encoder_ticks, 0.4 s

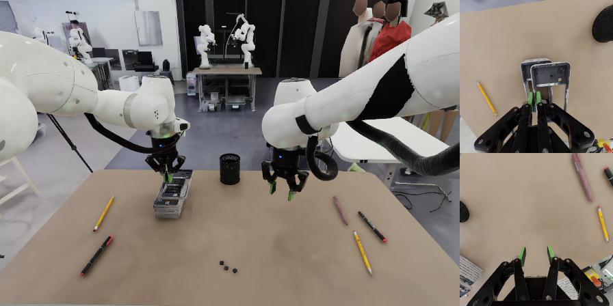R joints 16 12 8 -112 -2 124 62, 547 -160 108, 0 0 -100, -57 -82 0, 51. L joints -16 24 -1 -94 3 119 -17, 646 216 97, 1 2 -100, -1 -100 -2, 5. Camera -104 -9 585, 89 1 -46, 1 -100 0
2233,2183,2145,775,2026,3464,2758,51,1869,2320,2035,976,2079,3407,1852,5

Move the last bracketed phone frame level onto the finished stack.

2233,2183,2145,775,2026,3464,2758,50,1892,2322,2044,948,2073,3439,1886,0
